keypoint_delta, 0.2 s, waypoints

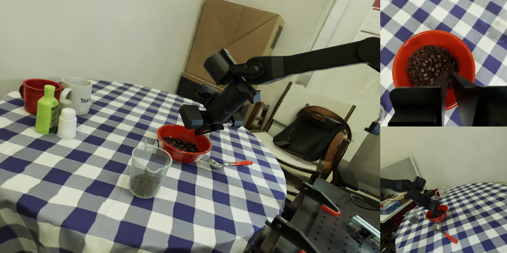R 102 253 581, -26 88 40, 84 0 55, 5. Camera 338, 12 38 92, 96 -29 0

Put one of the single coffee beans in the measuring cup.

R451484430495508469479507474
